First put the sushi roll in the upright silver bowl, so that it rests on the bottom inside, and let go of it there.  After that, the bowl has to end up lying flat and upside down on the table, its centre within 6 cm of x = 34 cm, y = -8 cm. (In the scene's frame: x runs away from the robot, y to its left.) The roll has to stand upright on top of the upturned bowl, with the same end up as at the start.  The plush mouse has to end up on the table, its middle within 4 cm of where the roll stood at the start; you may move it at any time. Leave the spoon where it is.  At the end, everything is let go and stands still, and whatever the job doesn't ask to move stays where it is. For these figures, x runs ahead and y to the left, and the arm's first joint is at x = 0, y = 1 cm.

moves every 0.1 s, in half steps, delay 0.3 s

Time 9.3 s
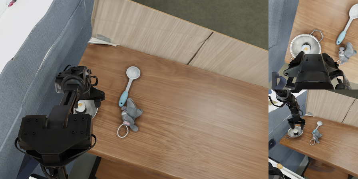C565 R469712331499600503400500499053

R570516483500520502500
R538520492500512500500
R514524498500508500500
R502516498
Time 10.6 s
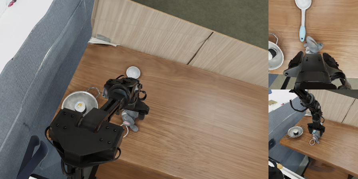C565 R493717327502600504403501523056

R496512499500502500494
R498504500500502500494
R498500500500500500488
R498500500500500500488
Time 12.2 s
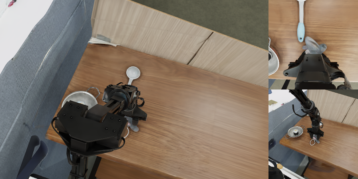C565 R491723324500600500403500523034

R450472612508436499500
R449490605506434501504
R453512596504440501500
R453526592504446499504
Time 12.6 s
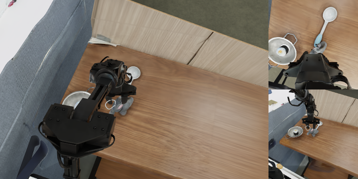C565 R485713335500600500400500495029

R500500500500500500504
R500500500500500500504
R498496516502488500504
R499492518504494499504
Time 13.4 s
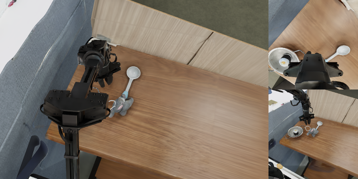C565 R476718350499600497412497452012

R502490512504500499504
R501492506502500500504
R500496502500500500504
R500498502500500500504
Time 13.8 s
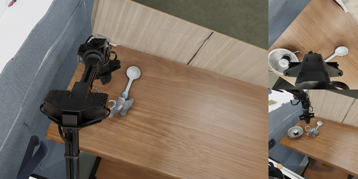C565 R476717352499600499412498452005

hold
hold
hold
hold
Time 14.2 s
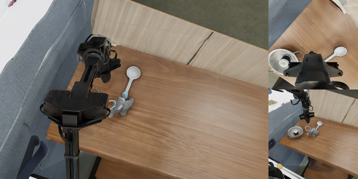C565 R476716352499600499412499452000

R498490498500504500540
R495480493500506500540
R471476467502518500533
R449478439504530499513
R436480419504532499500
R431492410500534500500
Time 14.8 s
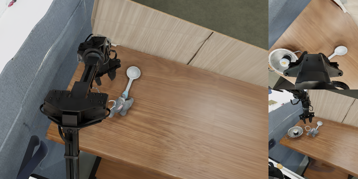C565 R475715352499600499410499456037

R449510427498526500500
R464522444498516500500
R484530463498510500500
R498532473
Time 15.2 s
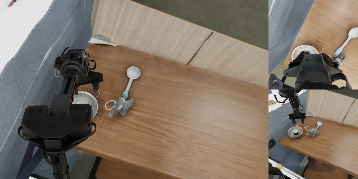C565 R463710340499600504402500481045

R503522482
R503516480494502497500
R503512480
R503512482
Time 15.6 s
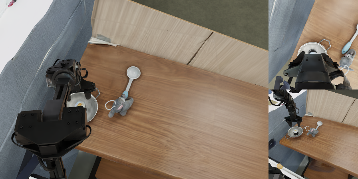C565 R459712337499600507401500487045

R503512480
R503512480
R502508488
R499504494
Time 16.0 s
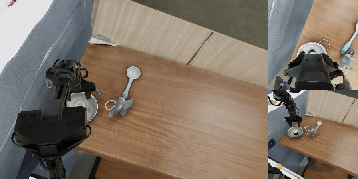C565 R459713337499600507401500488045

R499502496
hold
hold
hold
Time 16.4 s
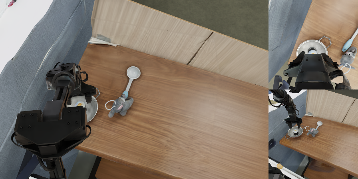C565 R460714335500600505401500488045

hold
R501512496
R501522494498500502500
R500536490
R500546486
R501540484494500501500
R500526490494500501500
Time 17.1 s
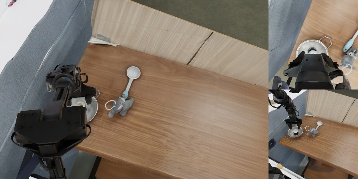C565 R459716335500600506401501488045

R501514496498500502460
R500506498498500502460
R498504498498502500471
R500502498498502500481
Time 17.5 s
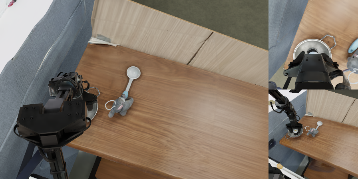C565 R460722333500600504401500488038

R500504498498500502481
R498504498498500502481
R500488498
R500472500
R504436499
R508406499
R531386497506500501490
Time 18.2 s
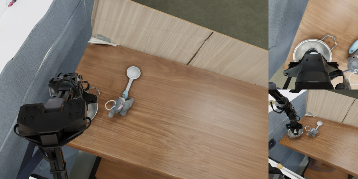C565 R460722332500600503401500488021

R552384488508500501490
R589422476508504501490
R611460463506504501490
R615514453500506500490
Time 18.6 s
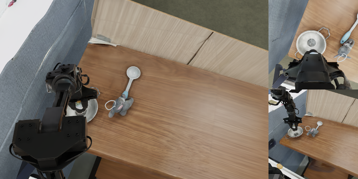C565 R463706329500600499401500486021

R606546456500508500490
R576574467500506500490
R550590478
R523588483
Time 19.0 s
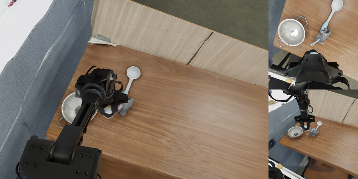C565 R480701323500600502401500485021

R508574489
R503548494
R501530494
R502514498
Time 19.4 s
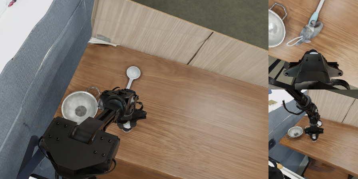C565 R492718319501600504401501487021

R502506498
R502504498500502500526
R502502500500502500526
R502502500500500502519
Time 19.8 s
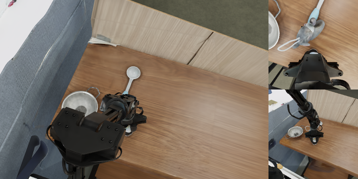C565 R492723319501600503401501487021

hold
hold
hold
hold
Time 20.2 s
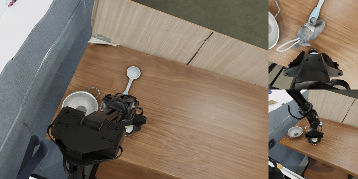C565 R492723319500600502401500487045

hold
hold
hold
hold
R500486500
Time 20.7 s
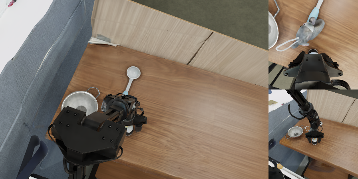C565 R492723319500600503401500487045

R500470500
R497436504495510503500
R494406509491520505500
R484392538484536510512
R477386571482546513512
R463416595476544512506
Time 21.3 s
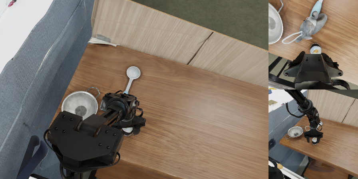C565 R490718314496600493401495491045

R449448603470542511500
R439486604464536513500
R437506604460532512500
R446534589462524508500
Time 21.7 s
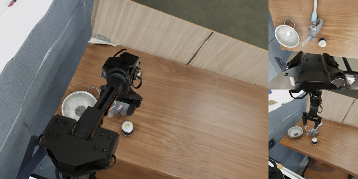C565 R484699326481595477405488529056

R452558573465518507500
R467568543473510504500
R481568519482504499500
R490542511490502498500
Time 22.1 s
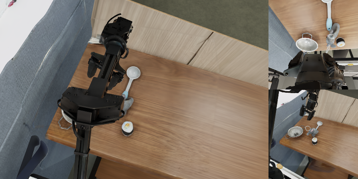C565 R473701343465583456416494554056

R494522509496500499500
R496504510
R496494510
R496490510
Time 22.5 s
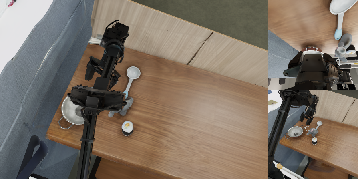C565 R470714346462575446419501558056

R496490510
R496490510
R496490510
R497494508
R499494506
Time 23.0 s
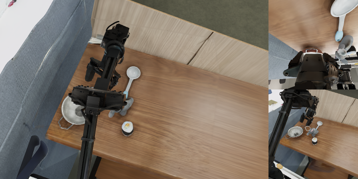C565 R470715346462574445419501558056

hold
hold
hold
R497508495
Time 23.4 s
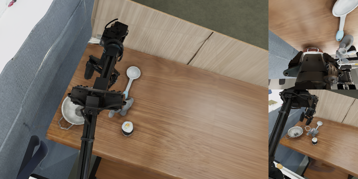C565 R469714347462575446418501558056

R493516491
R488528484
R486540475498502500500
R488536472
R491520478
R496510487496500501495
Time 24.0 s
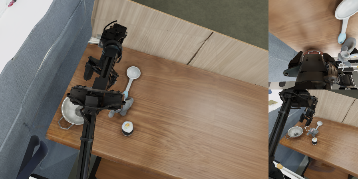C565 R468717347463577448419500559056

R498508490496500501495
R498506490498498502490
R498506490498498502490
R498506490496500501490
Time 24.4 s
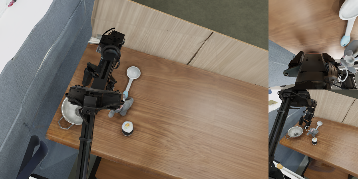C565 R467720345462576448420501559053

R498506490496500499490
R500506490498500500490
R499504496500500500490
R498502498498500500495
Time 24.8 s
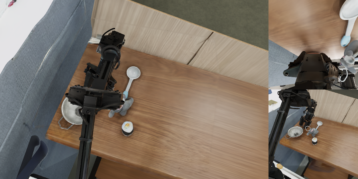C565 R467720345462576447419501559039

R500502498500500500495
R500502498500500500495
R500502498498500500505
hold
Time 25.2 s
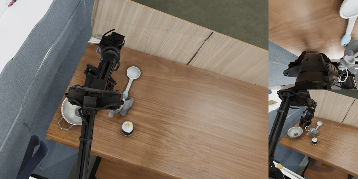C565 R467721344462576447419501559037

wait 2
R500482500502500502500
R500462500503498505500
R502422498508494515500
R502384500514492527500
R512364500526490539500
R523362496535488546500
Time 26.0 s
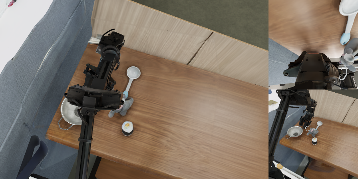C565 R466717343461575447418498558037

R538376490541490547500
R547392487547492546500
R551412482550494542500
R556426478553496539500
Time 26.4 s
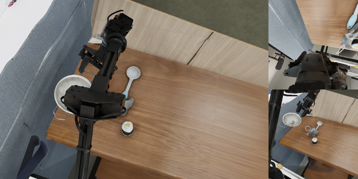C565 R467692343444571458419463544037

R562444477555498535500
R566456478558500529500
R569470476561504524500
R569478476564506518500
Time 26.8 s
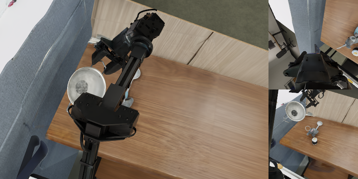C565 R476677341425563479434427516037

R569490476565508512500
R568500478566510508500
R566510478564512502500
R564516478565514498500
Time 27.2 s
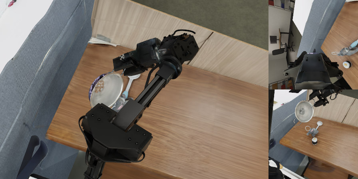C565 R488672336415552504448418477037

R558524479564516492500
R554530480563518488500
R543538483559518483500
R539544486558520477500
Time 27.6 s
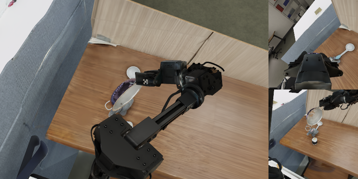C565 R499675333414543528449434445037

R526556490550520476500
R519566493544522475500
R516568488525514486500
R515570484506506499500
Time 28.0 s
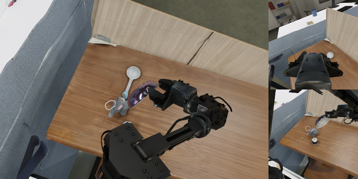C565 R507683331424534556436475428037

R526554476
R534538465
R536540461
R536546463
